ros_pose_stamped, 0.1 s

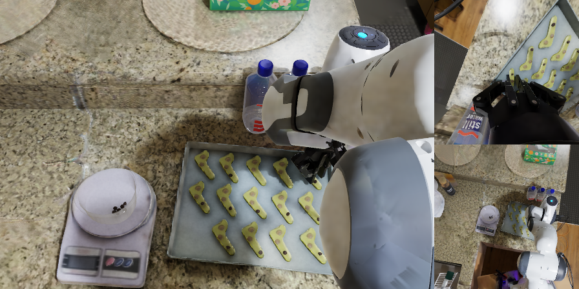R 492 -208 31, -1 0 -100, -16 99 0, 21. Camera 90 180 812, 55 -24 -80, -37 -93 2
pose: {position: {x: 0.4917, y: -0.2085, z: 0.0306}, orientation: {x: 0.079, y: -0.997, z: -0.001, w: 0.003}}
gripper: {position: 0.0211}

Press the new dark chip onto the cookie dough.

pose: {position: {x: 0.4919, y: -0.2079, z: 0.0309}, orientation: {x: 0.077, y: -0.997, z: 0.000, w: 0.002}}
gripper: {position: 0.0193}
